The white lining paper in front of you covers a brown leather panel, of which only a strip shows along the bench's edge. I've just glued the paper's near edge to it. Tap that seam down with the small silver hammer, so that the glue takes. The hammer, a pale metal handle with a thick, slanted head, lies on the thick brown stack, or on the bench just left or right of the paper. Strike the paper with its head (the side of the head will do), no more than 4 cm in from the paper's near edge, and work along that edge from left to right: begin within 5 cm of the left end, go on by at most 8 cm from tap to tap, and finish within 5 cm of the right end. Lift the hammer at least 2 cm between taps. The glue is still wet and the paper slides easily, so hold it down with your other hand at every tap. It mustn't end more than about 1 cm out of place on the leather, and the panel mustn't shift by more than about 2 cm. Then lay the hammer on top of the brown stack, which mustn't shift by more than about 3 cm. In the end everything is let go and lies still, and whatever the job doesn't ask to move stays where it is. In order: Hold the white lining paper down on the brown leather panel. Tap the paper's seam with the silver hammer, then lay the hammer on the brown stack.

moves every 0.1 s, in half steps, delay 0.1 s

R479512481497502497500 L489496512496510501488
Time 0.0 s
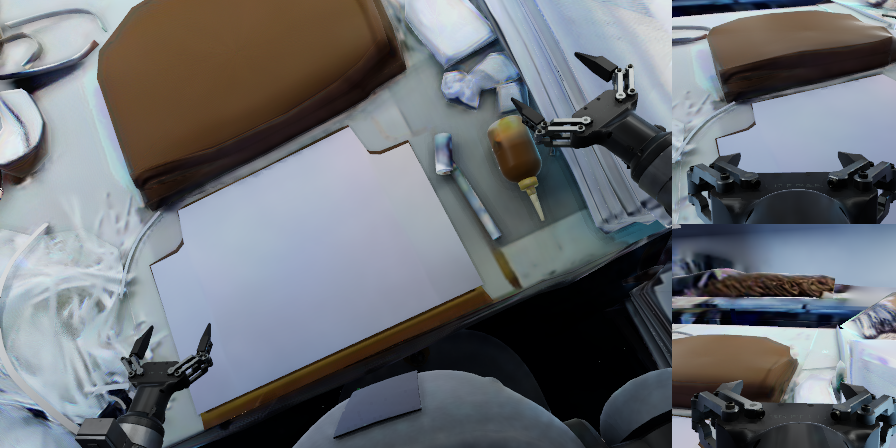C573 R542662341444525579582503557104e602673197 L402702262500557582600497502103e455667128

R459524463493504494500 L480490524491522504488
R453518459493500496500e520466472 L474488525493520505491e381492501
R462522457495500495500e533452468 L477508522493520503469e387480502
R465538452493502492500 L475528521489524504471
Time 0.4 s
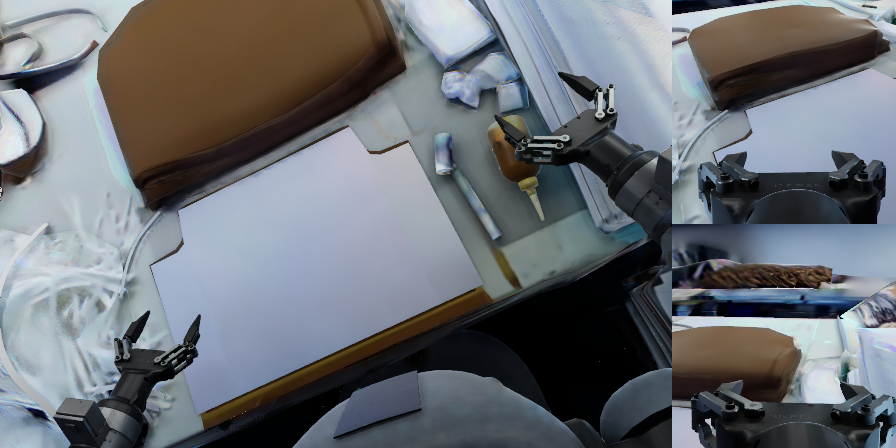C573 R536666335447530579584503555104e602670192 L399700266509561579599498489088e438667129

R467534454493502496500 L478526518491520502478
R474534458493502496500e522456472 L480526516491518502466
R479546455493502494500e533444472 L484536517491522504471e404464520
R478544459491500494500 L485530515493520505479e413460516
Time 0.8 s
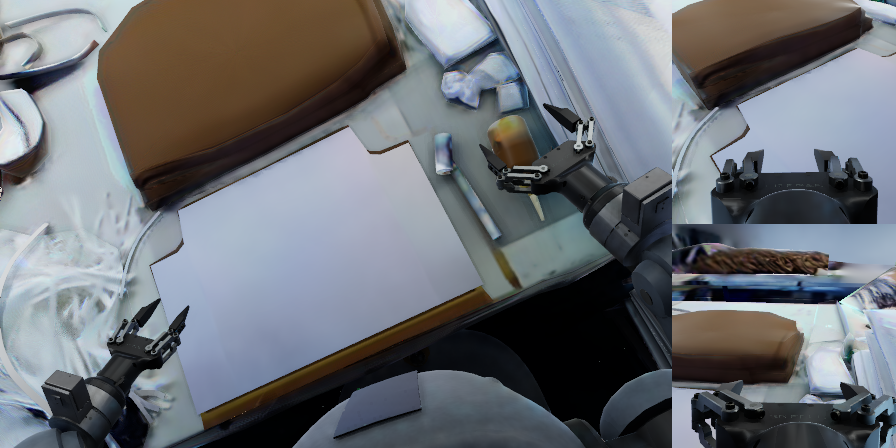C573 R532674327450535579585502552104e605663186 L395705269520566573597500474048e419663133

R484546462491502494478 L486538509489520502468
R486552462493502494478e514464481 L489544512489524502472
R487546465493502496483e519462488 L487534514491518504481
R491552467493502494477 L488536510491518504489
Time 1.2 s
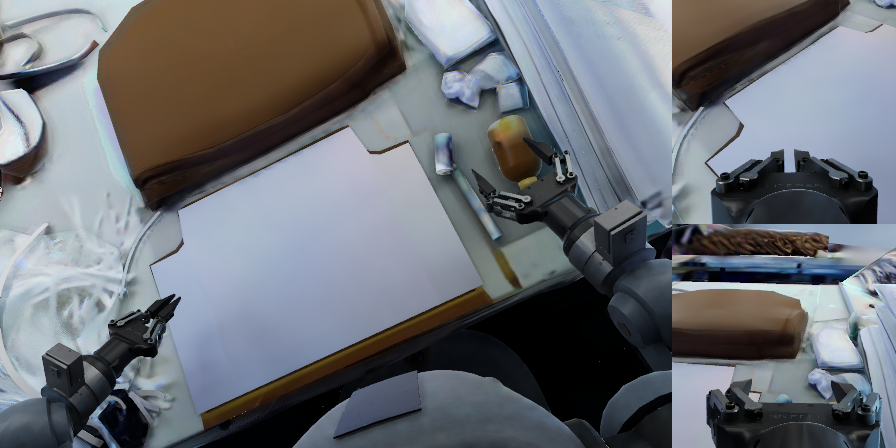C573 R529684320453542578586501551084e607656181 L393712272529571565591500459009e402656138

R492560470493502494480 L494540511491524502493e426460541
R493556474491502496486 L490536510491518502500e435460537
R496558481491504494485 L488542510491514504500
R495560485493504494488e510500512 L493544513493516503500
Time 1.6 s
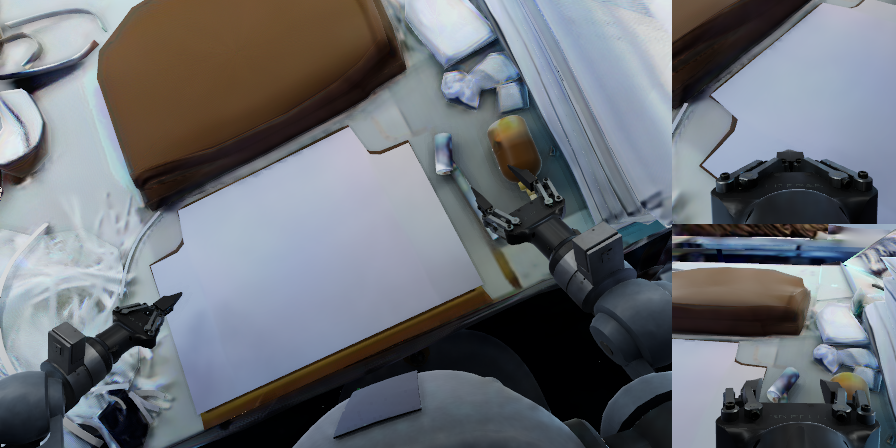C573 R528694315457547577587500549062e609653180 L392719274536575556585499447000e390650145

R495558487493502496491e513502517 L492542510493514503500
R497536493 L493524505496508501500
R498528500 L494514499
R497528503498502498500 L495510497
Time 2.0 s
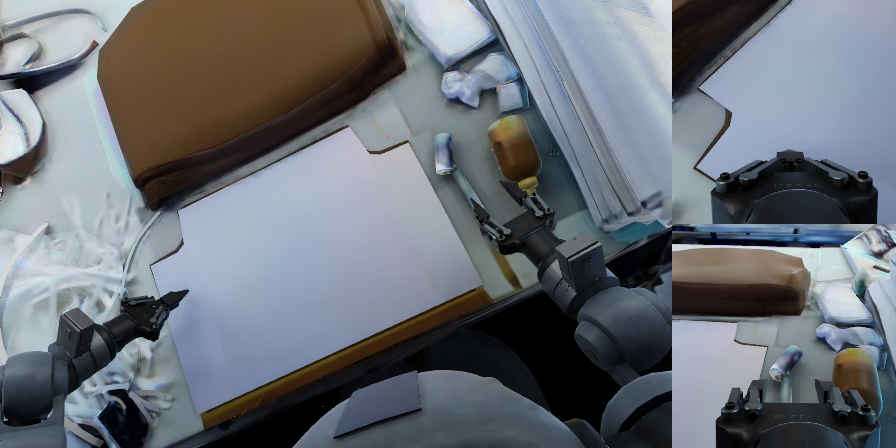C573 R527703313459551575588499548052e610653182 L391725276539577550580498440000e385648152

R498530502 L495512495
R496524501e509506516 L497508495
R498520502e513500517 L499508496
R498518502 L499508496
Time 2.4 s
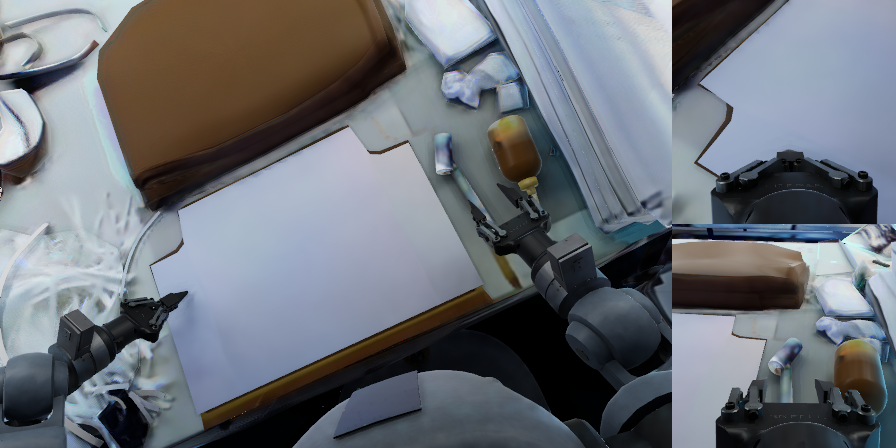C573 R526708313460552576588499547052e610655184 L390727275539577550580499440000e385648152

R498514502 L499508496
R500514500498500500500 L499508496
R500514500 L499506496
R498514502 L499506496
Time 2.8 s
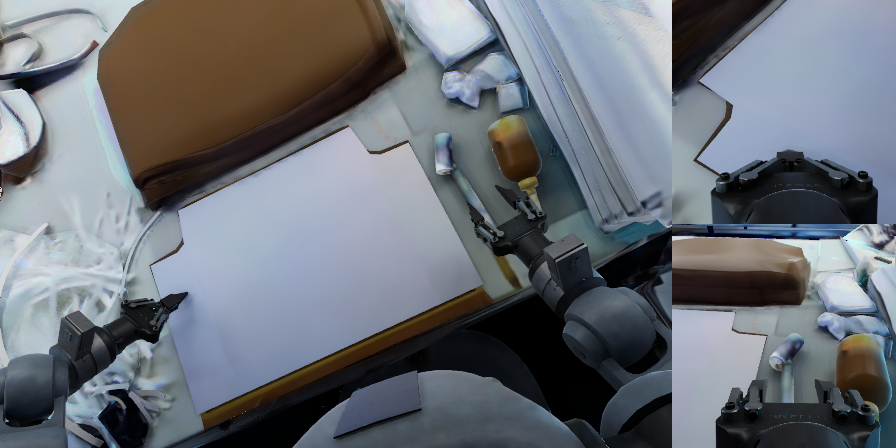C573 R526710313460552575588499547052e610656185 L389728275539577550580499440000e385648152

R498510502 L499506496
Re508500510 L499506496
Re509498508 L499504496
L499504496
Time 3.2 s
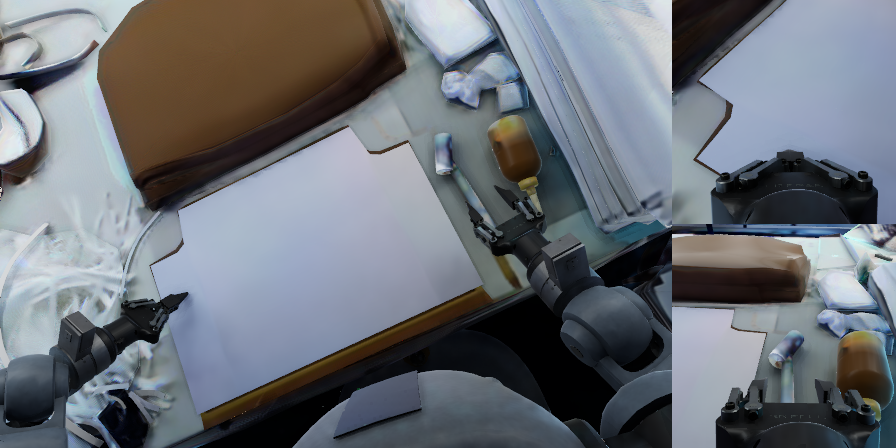C573 R526711314460553575588499547052e611656186 L389728275539577551580499440000e385648151

L501504496
L500504498
L500504498
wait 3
R490522516
R483546533
R481554539498500498500
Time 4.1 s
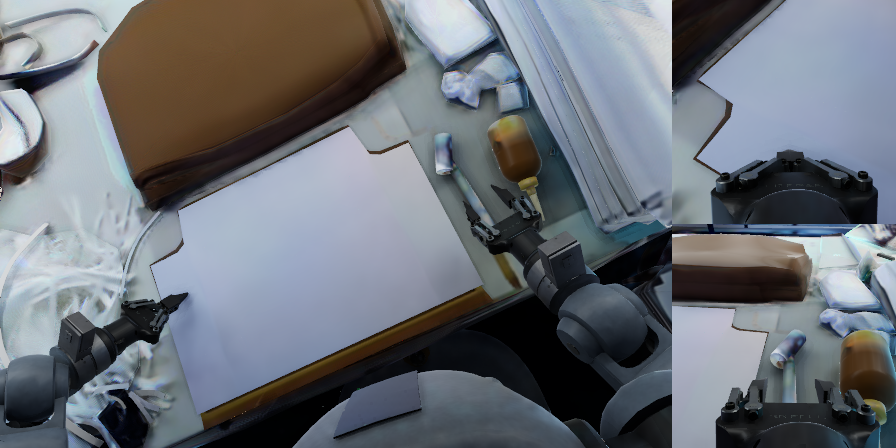C573 R524714316460552575588499548052e610659189 L389728274539577551580499440000e385648151

R484550535
R486538528
R490534520
R491522514500500500491
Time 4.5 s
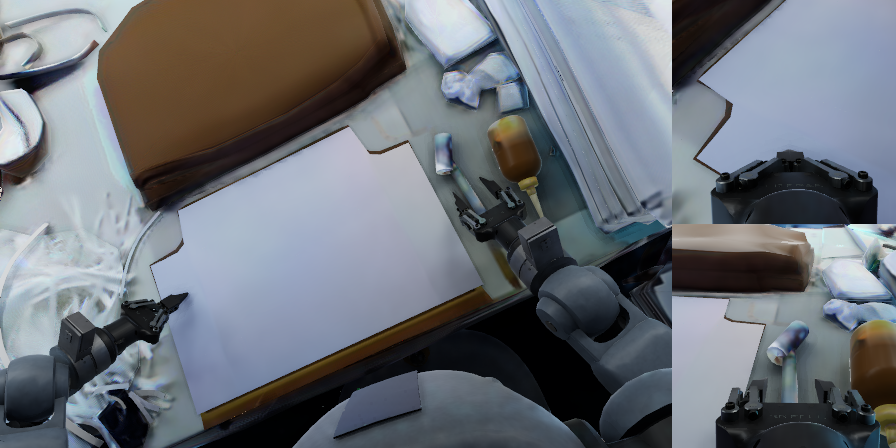C573 R521723322460553575588499548052e607667195 L389728274539577551580499440000e385648151

R494514511500500500491e502508521
R497508505500500500460e507502516
R500504502500500498460
R500500500500500500465
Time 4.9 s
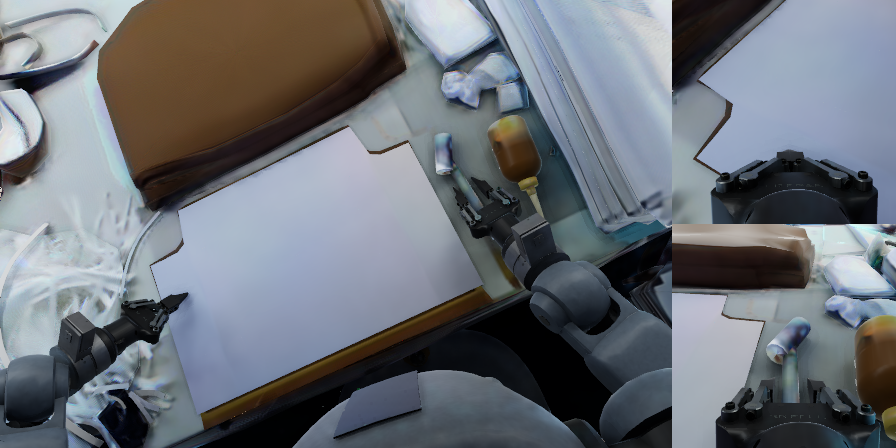C573 R520726324460553575588499548026e607669198 L389728274539577551580499440000e385648151

R500500500500500500484
R500500498500500500484
R500500500500500500484
R500468500
R500436500
R497402503
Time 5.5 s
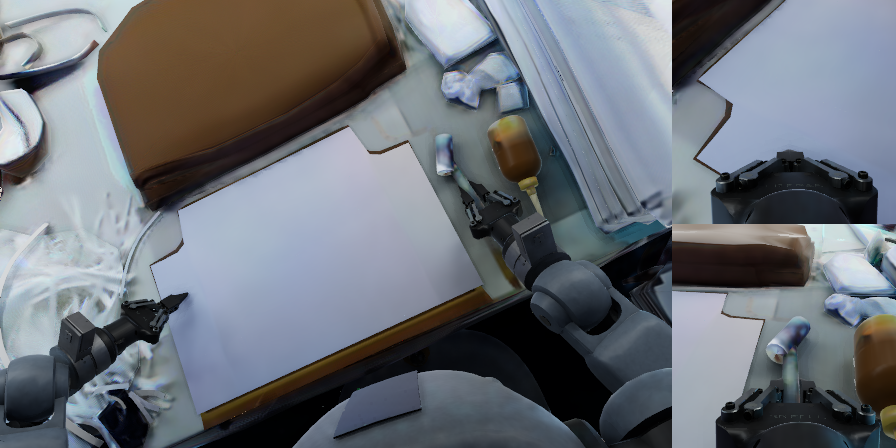C573 R521724323461555574588499547017e607669198 L389728274539577551580499440000e385648151

R494386507
R493424505e517488514
R495462505e515492515
R498490502
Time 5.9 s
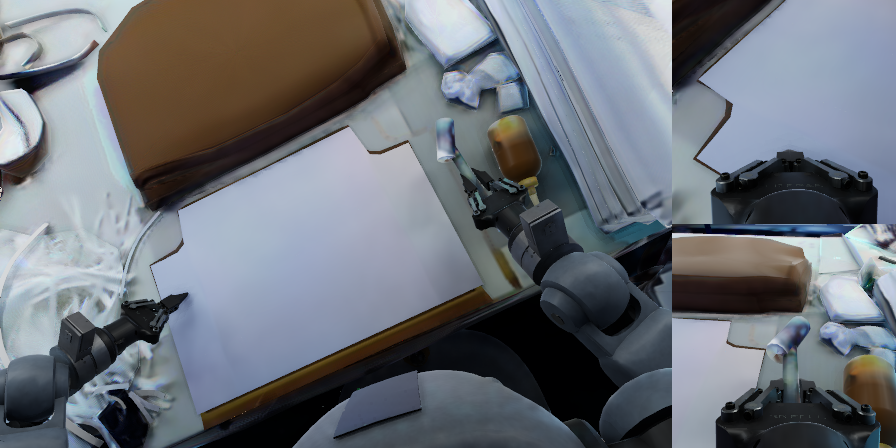C573 R520709323461554574588499547017e609667199 L389728274539577551580499440000e385648151

R496492501
R496490501
R498490502
R497492503
R500494502
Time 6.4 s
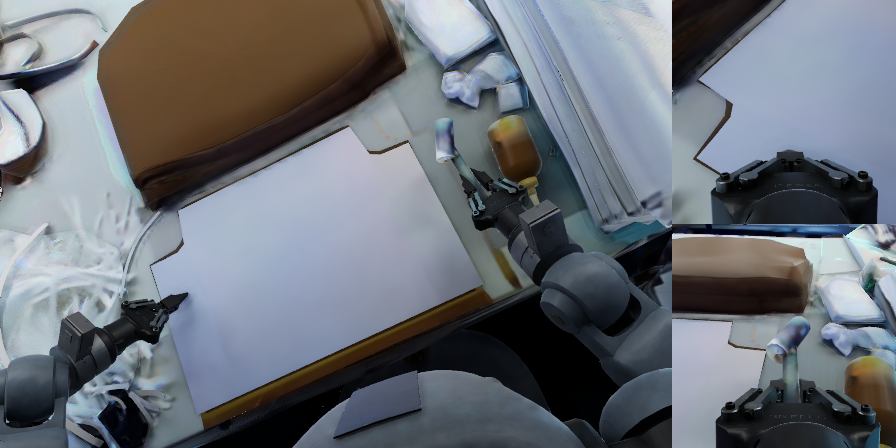C573 R520709323461554574588499547017e610666199 L389728274539577551580499440000e385648151

R500496502
hold
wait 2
R481494482498496498490 L498504498
R461488461498490498490 L498506498
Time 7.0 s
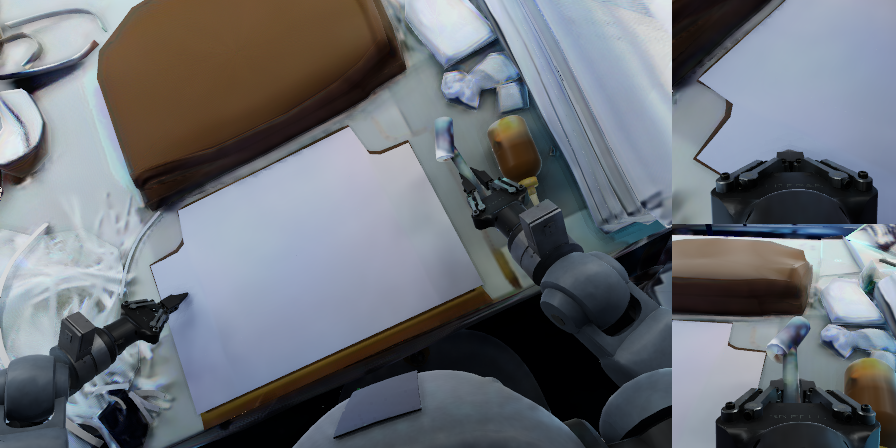C573 R520708323461554575588498548017e611666200 L389728274539577551580499440000e385648151

R443486449497480497490e532480531 L498506498
R445490449495474495490e544474552 L499504496
R445490453495472493490 L499504496
R443490453495474495490 L498504498
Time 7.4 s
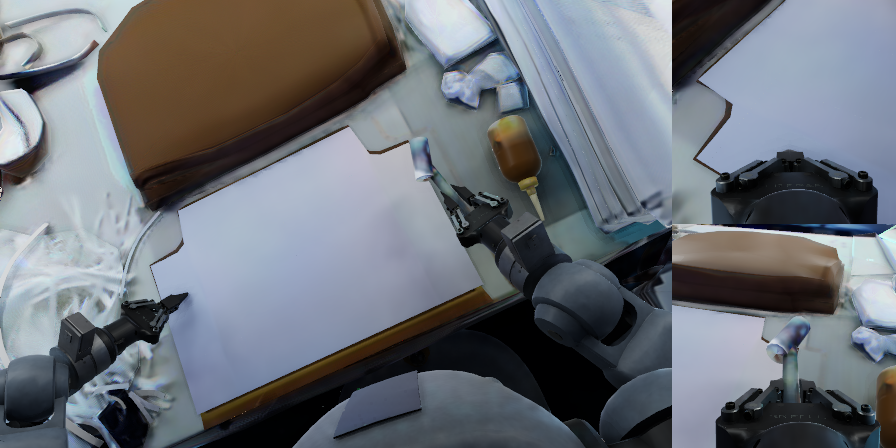C573 R510706314453557567581497559017e616663206 L389728274539577551580499440000e385648151

R441492453495474495490e529486574 L498504498
R442492455495472495490e531484586 L499504496
R442494455495472493490 L499504496
R442494457495472495490 L498504498
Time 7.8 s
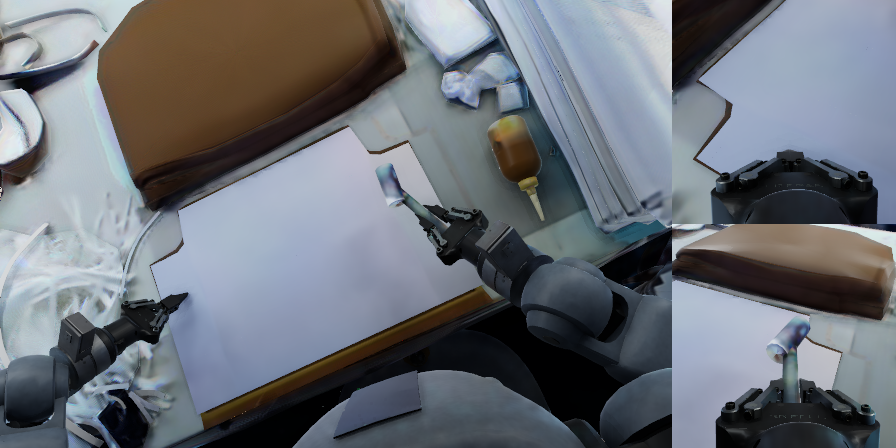C573 R499705305444562555568496573017e621660221 L389728274539577551580499440000e385648151

R440494456495472495490e518474627 L498504498
R445494460497474493490e514464646 L499504496
R443494459497472493490 L499504496
R441494459497472493490 L498504498
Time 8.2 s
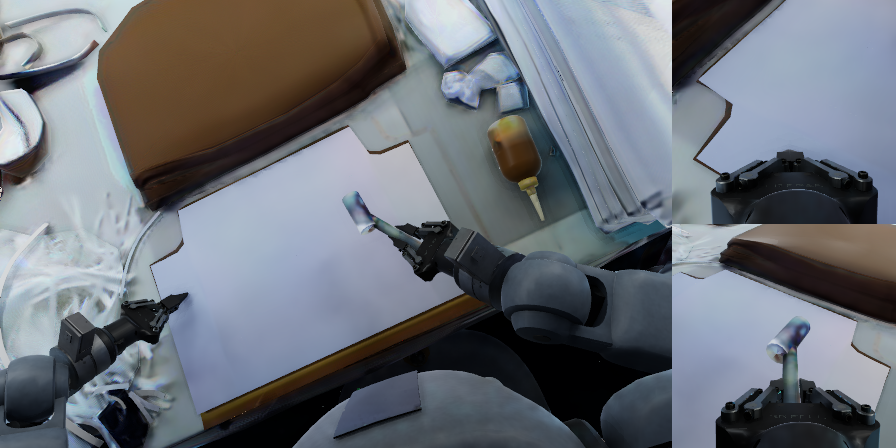C573 R487704296437566541553497585017e622657243 L389728274539577551580499440000e385648151

R444496464497472493490 L498504498
R447502462497472493490 L499504496
R448502466497474493490 L499504496
R444502464497474493490e442466620 L498504498
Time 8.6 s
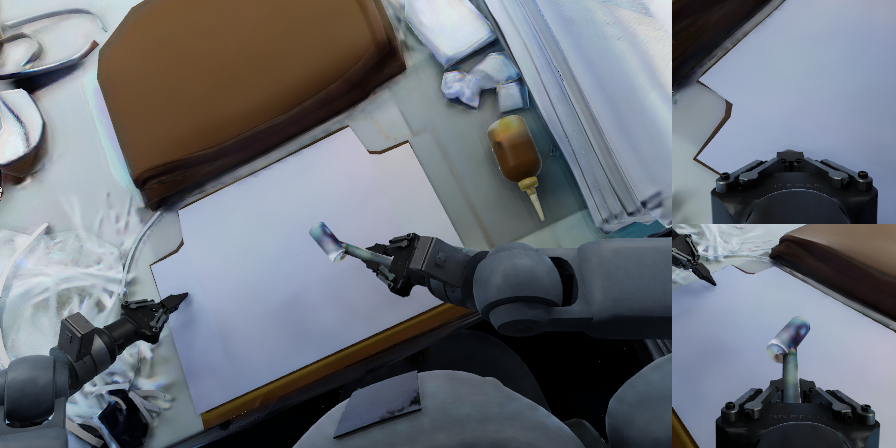C573 R475703286433569526535499594017e616652267 L389728274539577551580499440000e385648151

R444500466499474494490e433462614 L498504498
R446502468500474492490 L499504496
R444502467497474493490 L499504496
R444504466497474493490 L498504498
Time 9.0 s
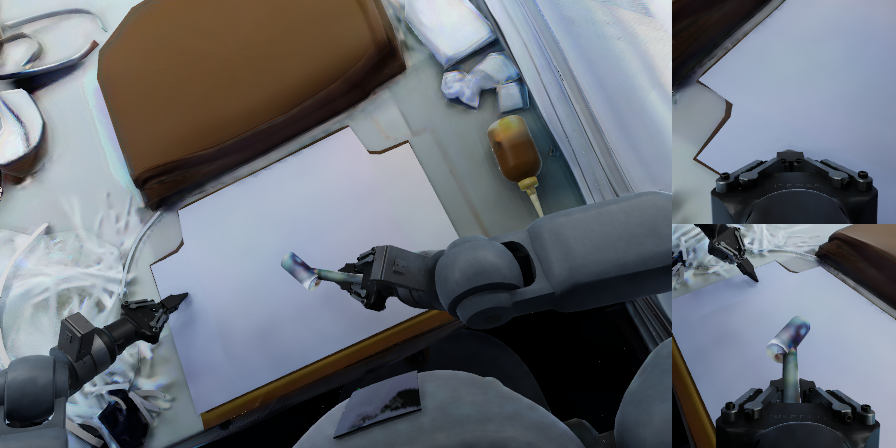C573 R464703277432573511517501598017e603645288 L389728274539577551580499440000e385648151

R446506464497474493490e415454582 L498504498
R446506464497472493490e410452575 L499504496
R446506468498472491490 L499504496
R446508468498474491490 L498504498
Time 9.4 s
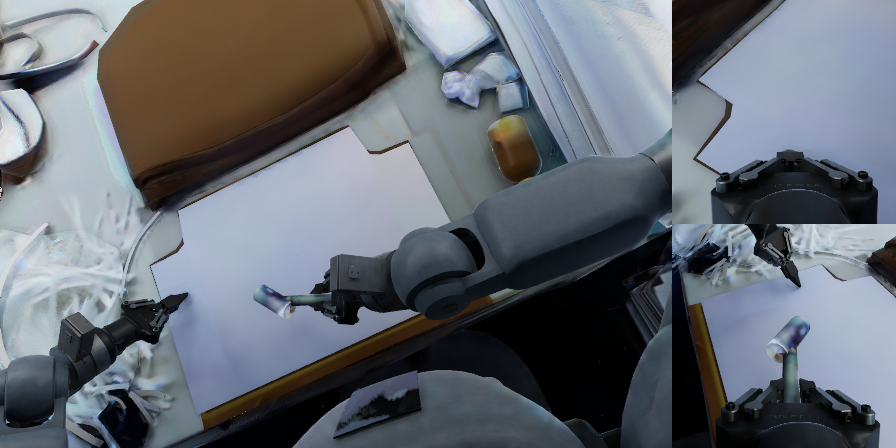C573 R453703268435576496498504600017e586638303 L389728274539577551580499440000e385648151

R446508464495476493490 L498504498
R448508464495476493490e405456541 L499504496
R448510464497474493490e402452536 L499504496
R446510466497474493490 L498504498
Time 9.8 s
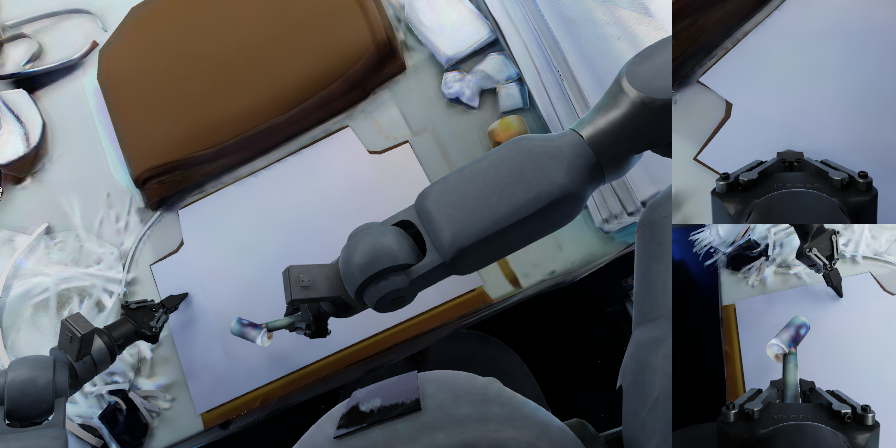C573 R442704259440578481479508598017e568632311 L389728274539577551580499440000e385648151

R448512466497476493490 L498504498
R448512466497476493490e401458514 L499504496
R449512462497474493490e394446510 L499504496
R448510466498474491490 L498504498
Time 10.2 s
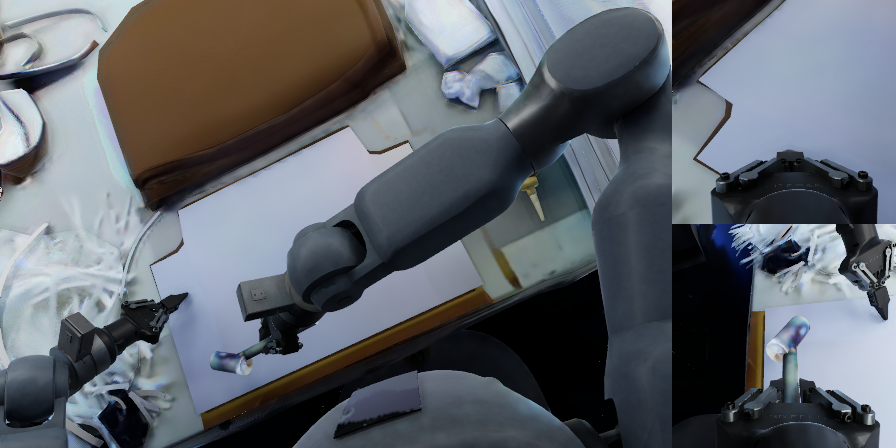C573 R432705249448579467461512591017e550625315 L389728274539577551580499440000e385648151

R468510487499488494490 L498504498
R470510489501490496490 L499504496
R472510480499486496490e430448491 L499504496
R469508473497484495490e421436489 L498504498
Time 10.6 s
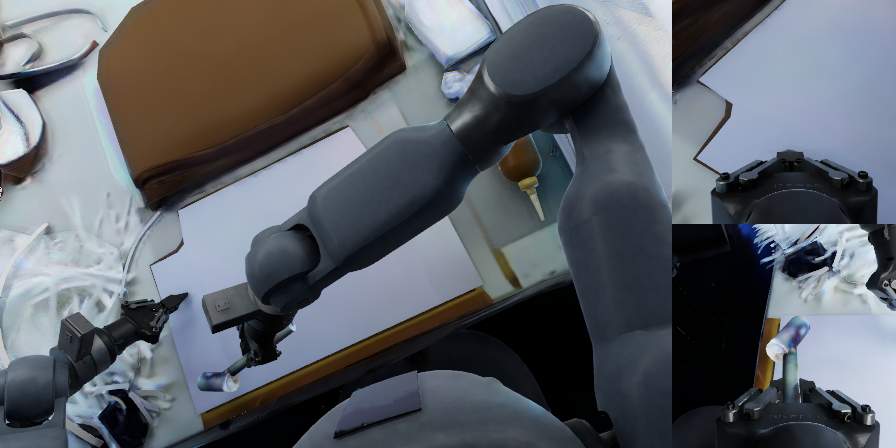C573 R425707242456580460451515586017e536620315 L389728274539577551580499440000e385648151

R482508498501492496490 L498504498
R484508501 L499504496
R484506490e471480492 L499504496
R484506486e467476491 L498504498
